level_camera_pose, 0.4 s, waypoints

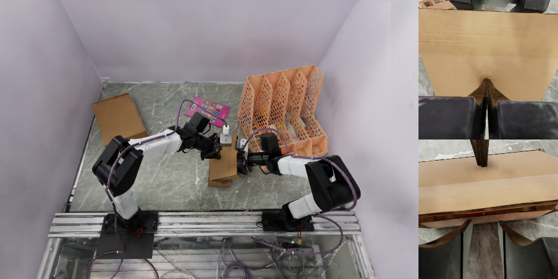R 136 898 424, -89 44 14, 16 1 99, 38. L 73 842 433, 80 59 -5, -4 -2 -100, 0. Camera 943, 3 85 52, 100 -4 0
R534724356411544514516501599038 L518710358580559495496498400000

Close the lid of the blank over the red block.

R526725356411545509511501599050 L510711358580559495495497400000
